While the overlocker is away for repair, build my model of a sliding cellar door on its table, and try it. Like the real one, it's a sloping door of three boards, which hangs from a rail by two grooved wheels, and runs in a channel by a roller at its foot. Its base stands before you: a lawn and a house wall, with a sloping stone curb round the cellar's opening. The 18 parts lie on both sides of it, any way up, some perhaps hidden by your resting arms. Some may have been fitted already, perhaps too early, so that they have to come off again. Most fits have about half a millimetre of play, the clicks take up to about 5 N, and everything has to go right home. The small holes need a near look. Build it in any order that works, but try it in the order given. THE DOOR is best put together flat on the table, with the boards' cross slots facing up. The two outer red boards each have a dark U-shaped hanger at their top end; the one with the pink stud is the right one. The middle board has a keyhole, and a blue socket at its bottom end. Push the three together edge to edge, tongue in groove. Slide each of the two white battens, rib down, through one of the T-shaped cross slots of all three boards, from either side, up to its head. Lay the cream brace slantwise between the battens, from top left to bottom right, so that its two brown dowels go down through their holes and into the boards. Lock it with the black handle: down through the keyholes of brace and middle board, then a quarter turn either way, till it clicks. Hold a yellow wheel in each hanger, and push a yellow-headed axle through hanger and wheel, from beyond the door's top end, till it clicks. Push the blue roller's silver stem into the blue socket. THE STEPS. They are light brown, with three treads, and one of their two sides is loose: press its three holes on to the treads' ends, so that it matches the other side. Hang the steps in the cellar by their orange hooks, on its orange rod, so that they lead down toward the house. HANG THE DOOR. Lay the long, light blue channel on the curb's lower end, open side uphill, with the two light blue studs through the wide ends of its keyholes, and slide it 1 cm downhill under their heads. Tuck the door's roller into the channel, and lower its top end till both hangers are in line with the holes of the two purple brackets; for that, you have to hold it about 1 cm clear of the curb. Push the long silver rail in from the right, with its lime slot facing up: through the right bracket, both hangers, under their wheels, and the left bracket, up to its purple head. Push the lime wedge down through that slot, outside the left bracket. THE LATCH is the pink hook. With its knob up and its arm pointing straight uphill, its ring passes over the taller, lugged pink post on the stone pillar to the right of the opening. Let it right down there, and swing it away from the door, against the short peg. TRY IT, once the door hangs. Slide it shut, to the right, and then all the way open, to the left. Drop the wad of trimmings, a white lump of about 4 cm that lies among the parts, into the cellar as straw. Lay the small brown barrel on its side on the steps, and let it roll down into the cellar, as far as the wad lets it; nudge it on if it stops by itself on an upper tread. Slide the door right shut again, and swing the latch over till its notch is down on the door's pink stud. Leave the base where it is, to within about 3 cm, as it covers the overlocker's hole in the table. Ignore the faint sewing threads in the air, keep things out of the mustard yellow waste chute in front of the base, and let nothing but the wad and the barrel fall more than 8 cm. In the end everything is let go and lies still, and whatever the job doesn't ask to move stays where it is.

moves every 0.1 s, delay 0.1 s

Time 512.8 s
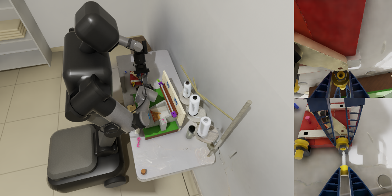C553 R489764473492567573599500511012e480695361 L487765486514586451599489510025e417677521

R499499509
R498499510
R498500510
R499500509e505495510
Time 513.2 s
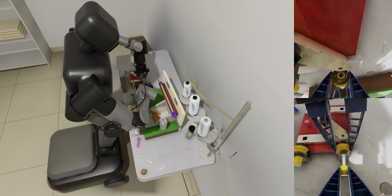C553 R488764476492567573599500511012e481694364 L487765487514586451599489510025e417677521

R500499506e506495506
R499498507
R498497509 L499500498
R498496510 L499500498
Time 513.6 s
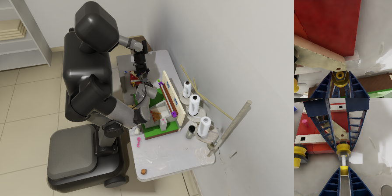C553 R489766477492569572599500510012e482693366 L487765487515586452599489510025e417677521

R500500500500500500500 L499500497
R500500500 L498500496
L498500496
L498500497
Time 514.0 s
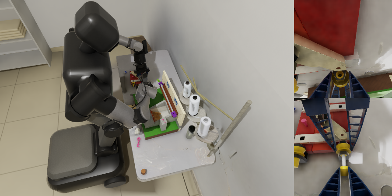C553 R489766477492569572599500510012e482693367 L488765487515586452599489510025e418677521

R500499502 L498500497
R500498502 L498500497
R500496502501498500500 L498500497
R500495501502497500500 L498500497
R501494502502498499500 L498500498
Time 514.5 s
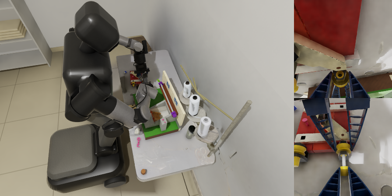C553 R489766477490568572599501513012e482693366 L487765487515586451599489510025e417677521

R500495503
R500495504
R500495504
R500495504
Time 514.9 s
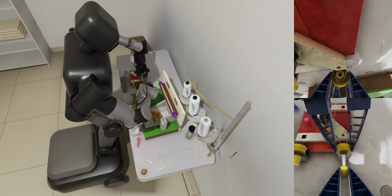C553 R489765477490568572599500513012e483692366 L487765486514586451599489510025e417677521

R500495504
R500495504
R500496504
R500496503
R500496502497500500500
R500497501493501499500
R499498501491501498500
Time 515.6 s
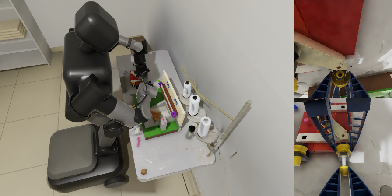C553 R489765477491572569599500512012e483692368 L487765486514586451599489510025e417677521

R499499500490501498500
R499500499494500499500
hold
R500502498
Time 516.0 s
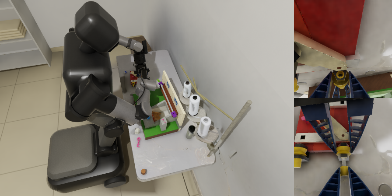C553 R488764477493577563599500512012e484691371 L487765486514586451599489510025e417677521

R500502498
R500502498
R501502498
R501502498
R501502499
R501501499
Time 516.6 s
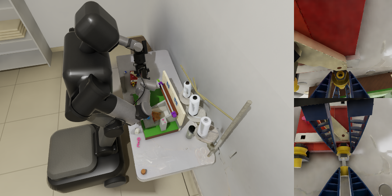C553 R488764477493578563599500512012e484691371 L487765486514586451599489510025e417677521

hold
R501501499
R500501499
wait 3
R500501501
R500501504
R500501504
R500501503
R500500503
R500500503e505494504
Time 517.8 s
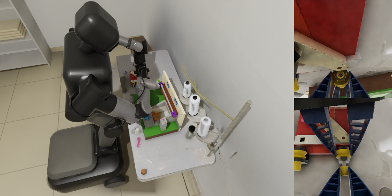C553 R488764479493578563599500512012e484690373 L487765486514586451599489510025e417677521

R500500504e506494504
R500500504
R500500504
R499500504
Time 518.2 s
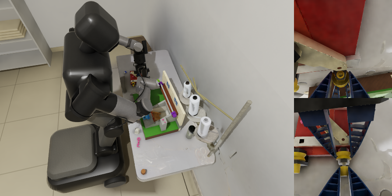C553 R488764480493578562599500512012e485689375 L487765487514586451599489510025e417677521

R499499505
R499499505
R499499505e505494505
R499499504e506493504
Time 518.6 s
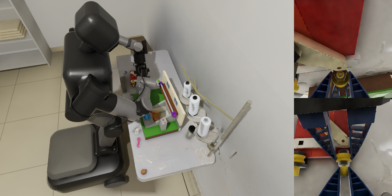C553 R488765481493578562599500511012e485688376 L487765487514586451599489510025e417677521

R500499504
R499499505
R499499506
R500500500 L500500498
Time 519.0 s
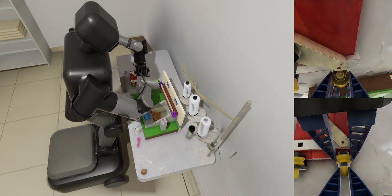C553 R488765482493578562599500512012e486687377 L487765487515586452599489510025e417677521

R500500500500500500500 L500500497
L500500497
L499500497
L499500498
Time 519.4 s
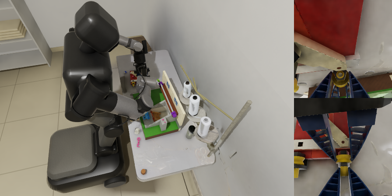C553 R488765482493578562599500512012e486687377 L487765487515586451599489510025e417677521

L500500498
R500500501500500500514 L500500497500500501514
R500500501500500500507 L500500497500500501507
L500500499
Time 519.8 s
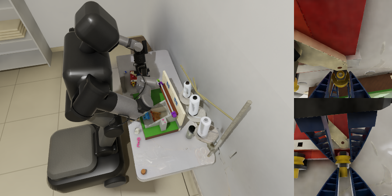C553 R488764482493578562599500512021e486687378 L487765486513586451599490510034e418677521

L502499503
L502499503
L502500502
L501500502
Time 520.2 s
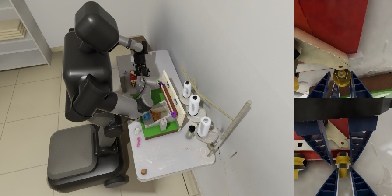C553 R488764482493578562599500512019e486687377 L487765486513586451599490510032e418677521

hold
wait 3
R500496497 L499496503
R500493494 L499491505
R502485486 L496483509500500499500
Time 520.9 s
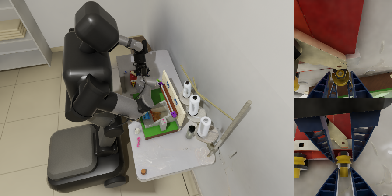C553 R488763481493578562599500512019e487686375 L487763488514586452599490510032e416675522

R503479480 L493477513501501499500
R506477471501502500500 L485479518506504497500
R508478464501503501500 L481483519509508494500
R511484455501505502500 L472494520514512493500
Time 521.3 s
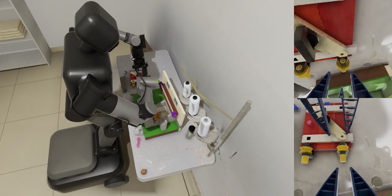C553 R490754470494578563600501509019e491685362 L482754494516589457599484503032e410667526

R512486451502506502500 L467502520518515491500
R513490446502507502500 L462505518520518492500
R513491446502507503500 L461506518521519494500
R513491446502507503500e484493444 L463506518521519495500
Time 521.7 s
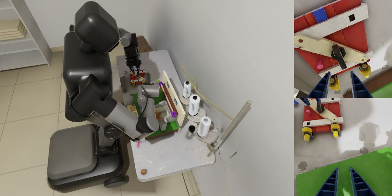C553 R495749449497575566600504500019e491682340 L469756504520596482593475472032e400655528

R514491446502508502500e480491446 L463506518520519496500
R511493451502508503500 L463506518520519498500
R510493456502506503500 L462506519521519499500
R508495469501504502500 L466505517519517500500
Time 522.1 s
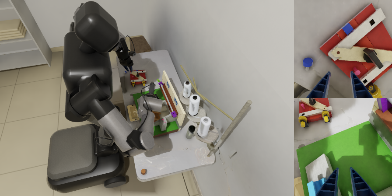C553 R500745430500573569599509490019e486677322 L455758513524597507578485440032e393647528

R506498479 L468505515517514502500
R501498491 L478504509512509502500
R500499497e495502497 L484504503507506502500
Re496504499 L492502501503503501500
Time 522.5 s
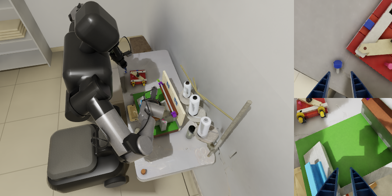C553 R502745424501573568599509489019e484673316 L446759519525594522568500427032e387646526

L496502498
L498501498
L499501498
hold
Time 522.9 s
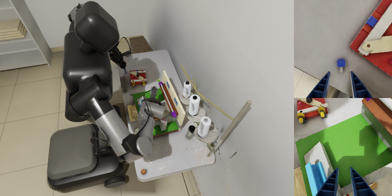C553 R502745424501573568599509489019e484674316 L445759518524594523568500426032e387648525

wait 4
L502508502
L504514503500501500500
L503511503
L503509502
L502510502
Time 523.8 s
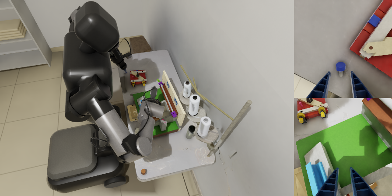C553 R502745424501573568599509489019e484674316 L446764519524594523567501426032e386652525

L502509502
L502507502
L502506502
L502505501
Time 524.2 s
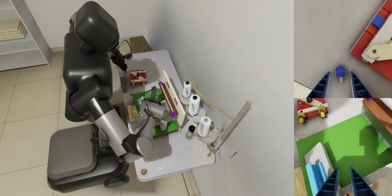C553 R502745424501573568599509489019e484674316 L447767520524594522567501426032e387655524

L501505501
L501506501
L501505501
L501502501499500500468
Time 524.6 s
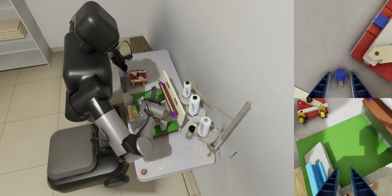C553 R502745424501573568599509489019e484674316 L447769520524594522567501426032e387657524

L501501501499500500468
L500500502500500500483
L500500501501500500484
L500500501501500500485
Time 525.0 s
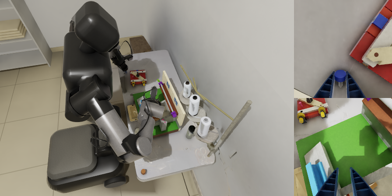C553 R502745424501573568599509489019e484674316 L448769520524594522567500426017e387657524

L499500500500500500485
hold
hold
hold
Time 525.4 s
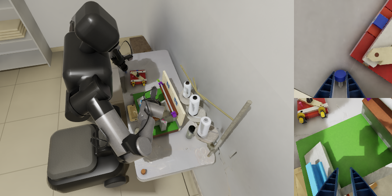C553 R502745424501573568599509489019e484674317 L448769520524595522567500426017e387656524

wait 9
R499497504 L501494500
R497495507 L501489500
R492492518 L503481501499498500490
R489490526501499499500 L504476502497495500490
R483495536502496498540 L512481506495489501490
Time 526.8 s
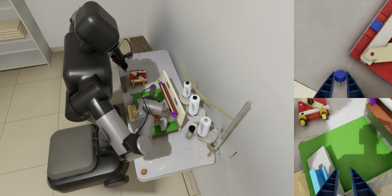C553 R499742430501573568599509489019e484678321 L448762521523595521570499428017e389652526

R481502541502495498540 L517488508492483501490
R478512545501494498540e495530539 L526495513491477501490
R479519547501493497523e492530544 L529502515490473502490
R476522549502493498510 L533504513490472502490
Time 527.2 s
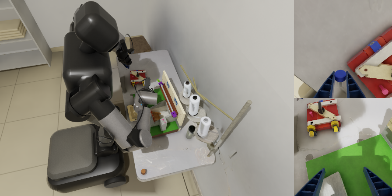C553 R491746449498572570600504498074e483687335 L456760525514598514589494456017e396652528

R477522548501493498500 L531504512490472503490
R479522546501493498500 L531505511491472504490
R480522544502493497500 L530507511492473504490
R484523535501495498500e488511537 L525512507494479503490
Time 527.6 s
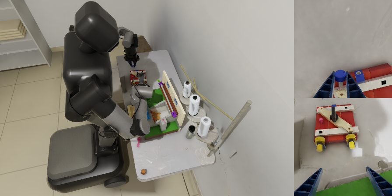C553 R482755468494570571600501508075e480694352 L467763531503600504600497497017e405662527

R488522529500497499500e489508532 L518516505496485503490
R494518518 L510515500497492502490
R497513509 L505512499499497500490
R500507503 L502507498
